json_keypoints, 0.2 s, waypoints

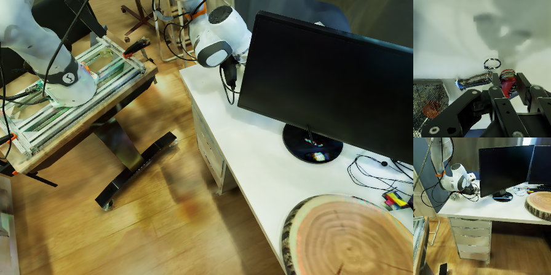R 537 -453 49, 44 -37 -82, 64 77 -1, 26. Camera -67 -695 733, 33 31 -89, 67 -74 -1
{"arm": {"points": [483.9, -408.8, 147.5, 522.1, -471.1, 49.6, 551.1, -435.9, 49.2]}}

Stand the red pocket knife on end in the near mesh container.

{"arm": {"points": [479.9, -403.6, 158.9, 526.0, -454.8, 60.1, 538.7, -439.3, 60.1]}}
